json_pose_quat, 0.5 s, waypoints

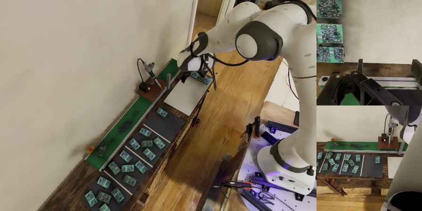R 560 -300 75, 15 1 -99, 0 100 1, 76. Camera 311 430 993, 27 -43 -86, -85 -53 0
{"arm": {"position": [0.560, -0.300, 0.075], "rotation": [0.073, 0.000, 0.997, 0.004], "gripper": 0.076}}

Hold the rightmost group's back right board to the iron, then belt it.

{"arm": {"position": [0.557, -0.232, 0.080], "rotation": [0.086, 0.017, 0.996, 0.001], "gripper": 0.059}}
